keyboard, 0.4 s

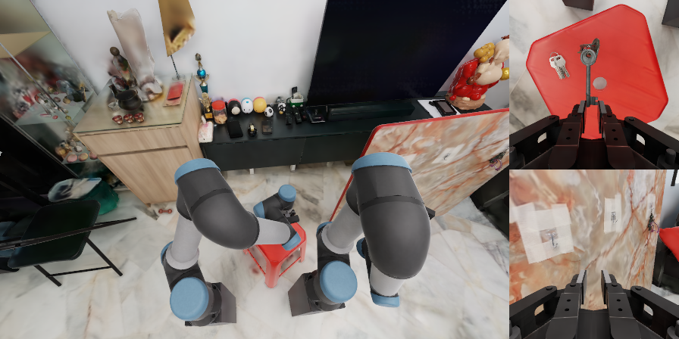R 611 713 405, 63 21 75, 77 0 -64, 18. L 120 1011 440, 0 100 0, -97 0 -24, 14. Camera 1173, -2 79 62, 100 3 0

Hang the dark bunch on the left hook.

R> a2 f27 w12 k16 q5 j6 L> a58 r25 w76 q12 x13
